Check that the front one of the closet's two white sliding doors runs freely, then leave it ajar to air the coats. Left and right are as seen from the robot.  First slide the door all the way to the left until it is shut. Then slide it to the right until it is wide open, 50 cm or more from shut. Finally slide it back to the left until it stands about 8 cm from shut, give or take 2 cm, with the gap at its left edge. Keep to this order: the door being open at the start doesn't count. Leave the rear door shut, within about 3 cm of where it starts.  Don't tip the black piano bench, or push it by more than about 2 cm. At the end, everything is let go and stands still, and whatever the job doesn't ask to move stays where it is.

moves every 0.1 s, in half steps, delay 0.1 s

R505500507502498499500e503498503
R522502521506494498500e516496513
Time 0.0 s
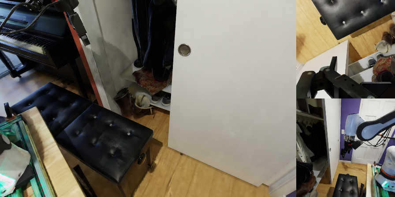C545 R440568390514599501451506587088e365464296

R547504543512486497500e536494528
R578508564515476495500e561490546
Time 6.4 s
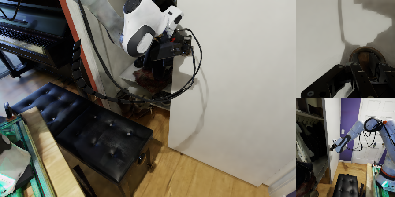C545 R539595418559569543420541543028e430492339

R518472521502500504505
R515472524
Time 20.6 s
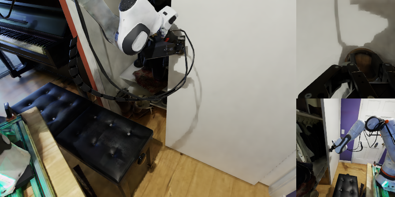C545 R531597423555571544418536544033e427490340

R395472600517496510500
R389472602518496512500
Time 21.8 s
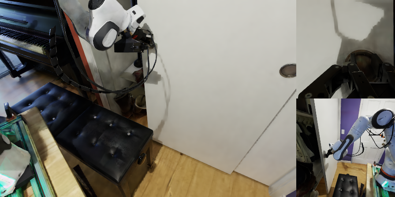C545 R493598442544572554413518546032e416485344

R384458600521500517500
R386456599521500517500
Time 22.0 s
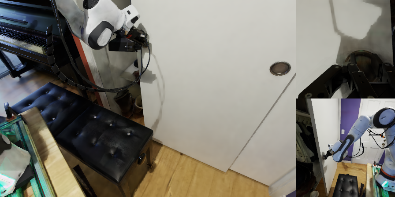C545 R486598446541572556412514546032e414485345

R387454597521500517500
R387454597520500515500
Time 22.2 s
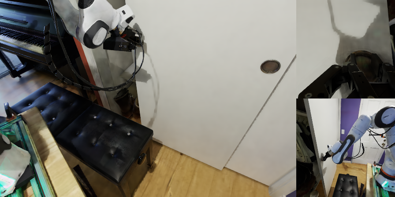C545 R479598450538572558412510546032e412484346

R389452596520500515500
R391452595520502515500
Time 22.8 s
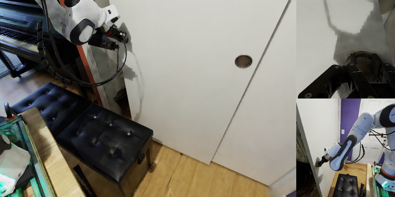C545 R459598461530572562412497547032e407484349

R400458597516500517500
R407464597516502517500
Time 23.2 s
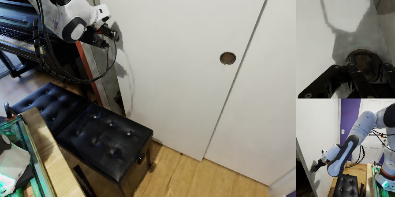C545 R446597467526572565412490547033e403484351

R449472579512502512500
R459474577511502510500
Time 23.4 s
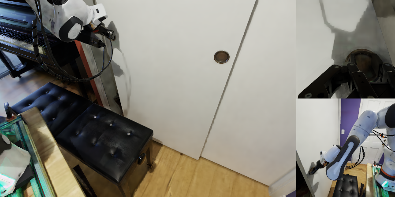C545 R441597470524572565412488546032e402485352

R468474573511502510500
R474474570511502510500
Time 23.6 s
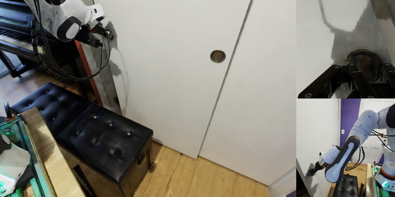C545 R439597471523572566412486546032e401485352

R482474564510502509500
R484474564509502507500
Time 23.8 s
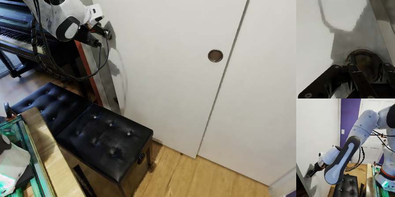C545 R437597472522572566413485546032e401485353

R484474564509502507500
R482474564509502507500
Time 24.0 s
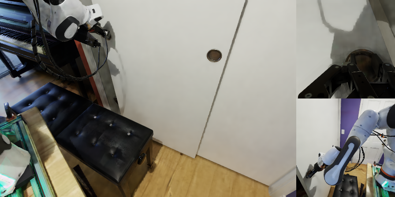C545 R436597473522571566413484546032e400485353

R480474565509502507500
R479472563509502507500
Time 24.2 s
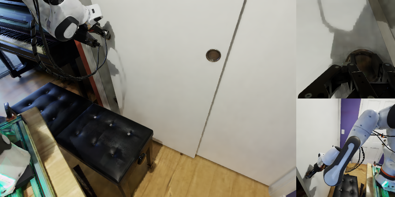C545 R435597473522571566413484547032e400485353

R483472562509500507500
R489472559509500507500
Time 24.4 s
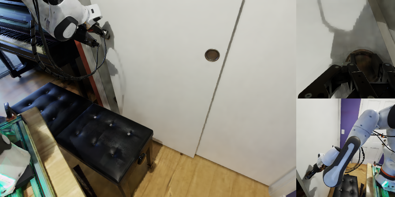C545 R434597474522571567413483547032e400485354

R494472557509500505500
R495472554509500505500
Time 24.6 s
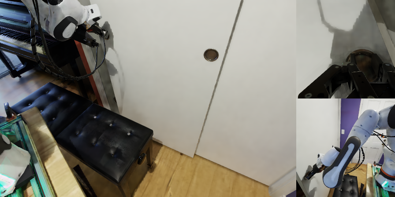C545 R434597474521571567413483546032e400485354

R500500500500500500500
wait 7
R495500493503500501500
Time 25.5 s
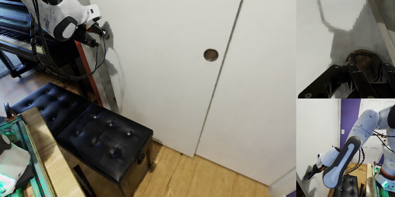C545 R434597474521571567413483546032e400486354

R492500486505500502500
R484496472
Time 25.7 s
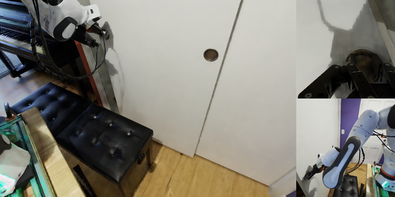C545 R433597474522570568413482547033e401486354

R478492459
R471480447497498503500
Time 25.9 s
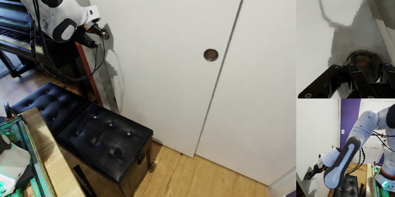C545 R433597472522570568414481547033e402486353

R467464438495496504500
R464446433493496505540
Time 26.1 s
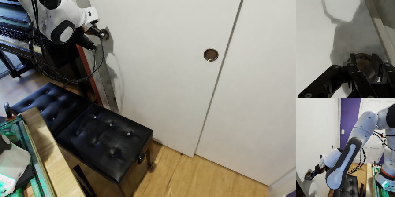C545 R431597470521570568414481547033e402484351

R465436430491496504540
R468444435490498507540
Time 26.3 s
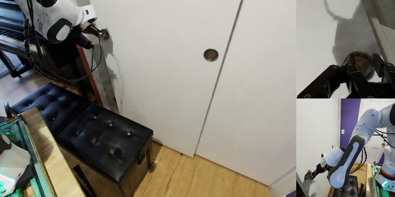C545 R429593467521570568413481546046e400481348

R473452442490500507540
R479468452492500506532
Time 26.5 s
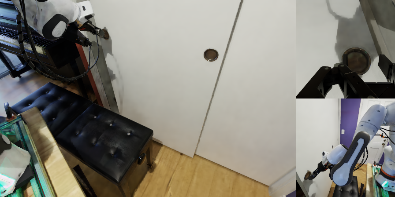C545 R428589465520571568413482545065e398478344

R482482464493502505523
R487492471494502507513
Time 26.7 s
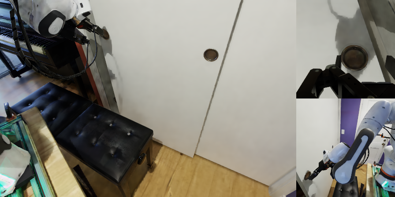C545 R427587463520571567412482545085e396476342

R490496476494502507500
R491496480496502506500
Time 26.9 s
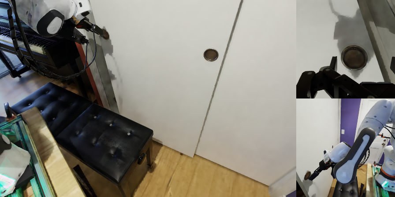C545 R427588462520572567413482545088e396476342

R492494482496502506500
R495492483
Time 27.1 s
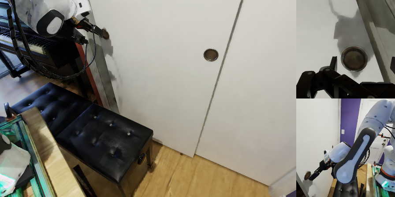C545 R426588462519572566413481546088e396475341

R497492488
R499494492
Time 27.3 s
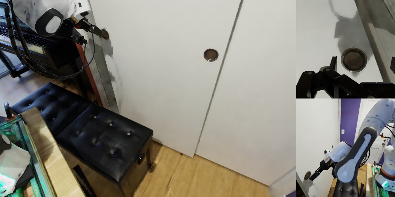C545 R426587460519573566414480546088e395474340

hold
hold
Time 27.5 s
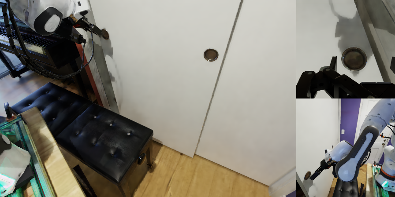C545 R426586460519573565414480547088e394474339

R500504504
R501504506
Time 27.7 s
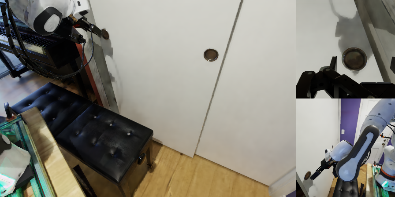C545 R426587459519573565414481547088e394474339

R501504506
R501504506
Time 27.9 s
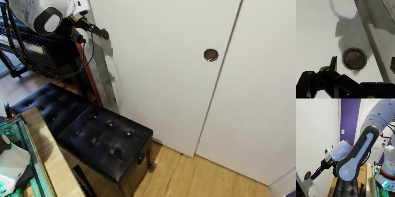C545 R426586459519573565414481546088e394474339

R501504506
R501504506
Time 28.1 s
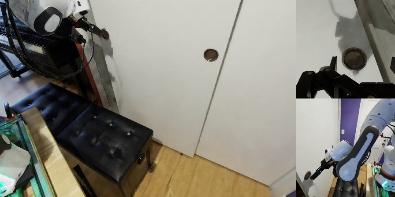C545 R426587459519573565413481546088e394474339

R501504506
R501504506
R501502506
R501500506
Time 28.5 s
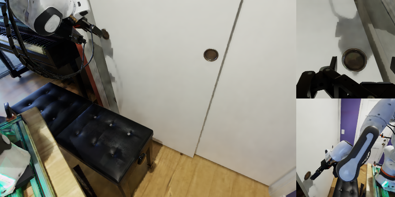C545 R426587459518574565413481546088e395474339

R502498506
R502496506
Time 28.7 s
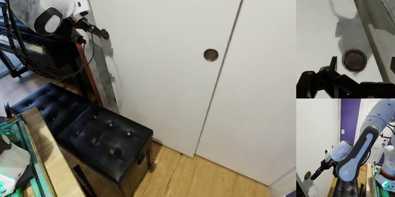C545 R426587459518574565413481546088e395474339

R502498506
hold
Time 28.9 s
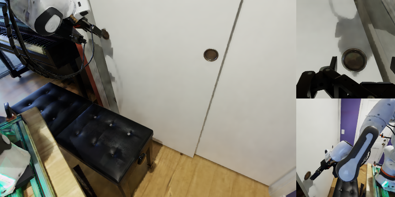C545 R426587460518573565413481546088e395474339

hold
hold
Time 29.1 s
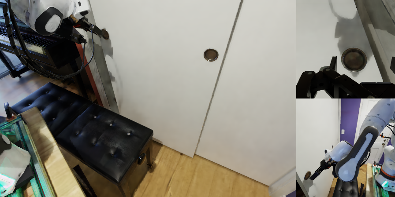C545 R426587460518573565414480546088e395474339

hold
hold
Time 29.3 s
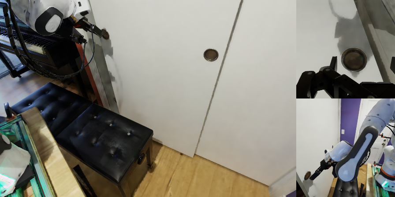C545 R426587460518573565414480546088e395474339

hold
hold
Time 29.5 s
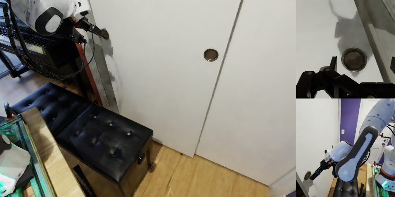C545 R426587460519573566414480546088e395474339

hold
hold
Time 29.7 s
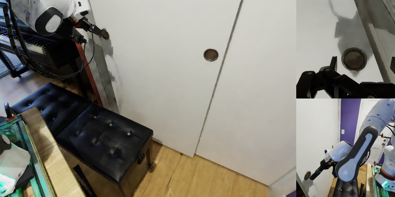C545 R426587460519573566414480546088e395474340

hold
hold
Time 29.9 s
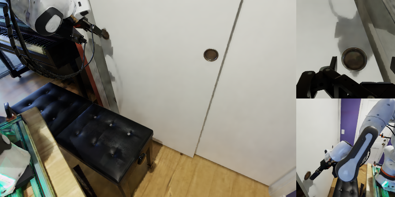C545 R426587460519573566414480546088e395474340

hold
hold
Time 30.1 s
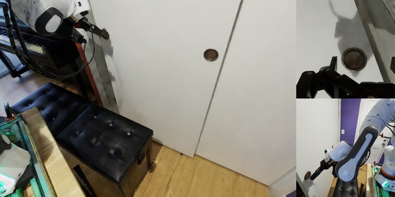C545 R426587460519573566414480546088e395474340

hold
hold
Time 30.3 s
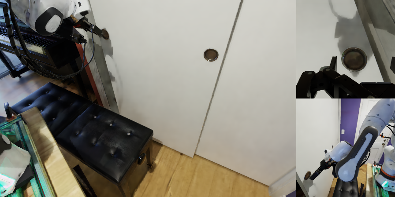C545 R426587460519573566414480546088e395474340

done
